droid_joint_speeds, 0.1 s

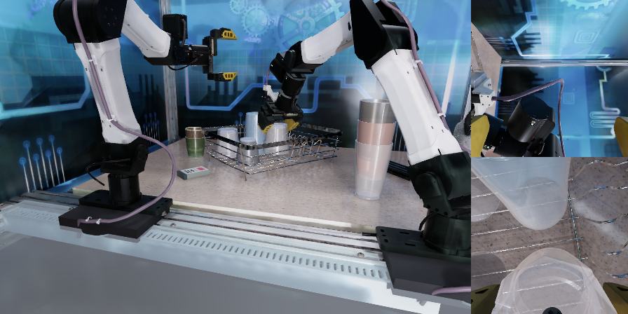R joints 40 124 107 -43 1 0, 414 43 128, 39 32 -86, 65 -76 1, 71. L joints -1 75 52 25 47 -92, 386 175 349, 67 -74 0, 0 0 100, 92. Camera -508 -101 294, 92 28 -27, 29 -96 0

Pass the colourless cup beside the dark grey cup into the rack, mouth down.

[0.00, 0.02, 0.04, -0.03, 0.00, -0.01, 0.68, 0.00, 0.00, 0.00, 0.00, 0.00, 0.00, 0.00]
